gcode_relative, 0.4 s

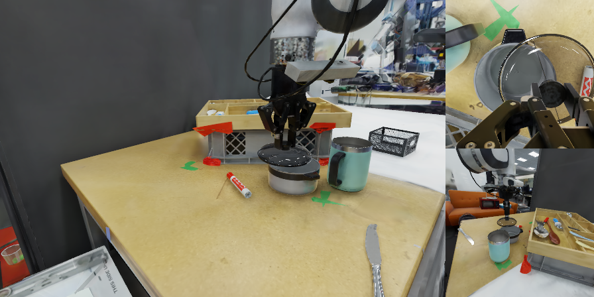R 554 71 126, 2 -1 -100, 48 88 1, 31. Camera 323 564 304, 61 -72 -34, -77 -64 -4

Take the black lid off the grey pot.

G91 G1 X-24.6 Y95.2 Z-22.9 A0.2 B0.0 C0.7 S0.0
